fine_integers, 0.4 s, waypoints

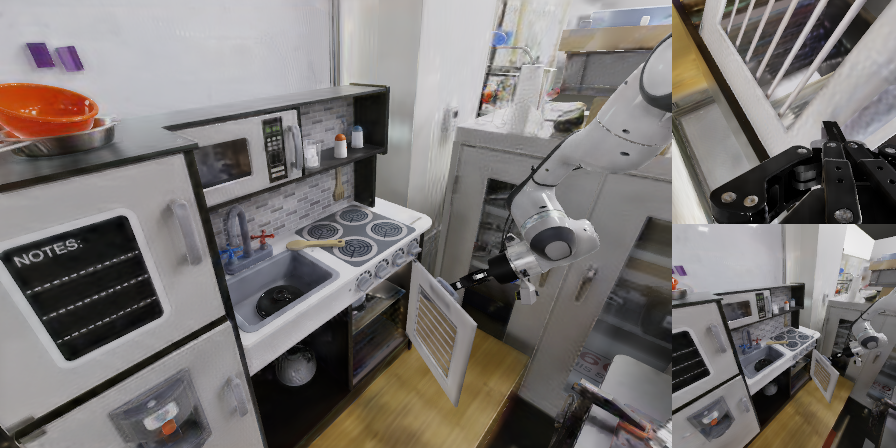R 540 -252 128, 67 43 -60, -10 86 51, 0. Camera 221 451 732, 66 -58 -48, -67 -74 -4
54027,-25196,12806,1363,23013,6791,0

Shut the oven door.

55550,-18756,13484,954,22968,5552,0
